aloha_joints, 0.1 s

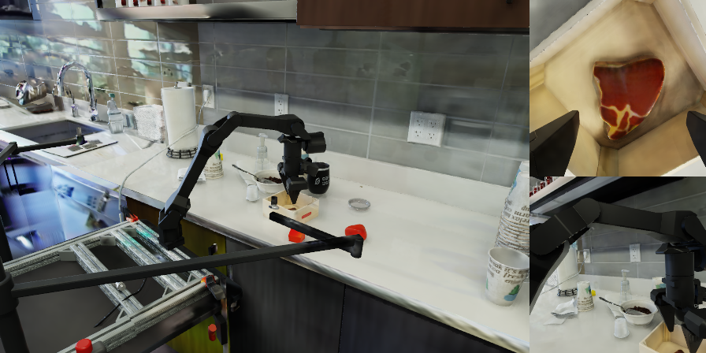R joints -30 119 110 -81 0 4, 347 -201 78, 0 -1 -100, -55 -83 0, 71. Camera -508 -985 616, 63 68 -38, 73 -68 0
[-0.523, 2.082, 1.926, -1.410, 0.007, 0.062, 0.82]

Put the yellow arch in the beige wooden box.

[-0.523, 2.060, 1.941, -1.423, 0.007, 0.061, 1.00]
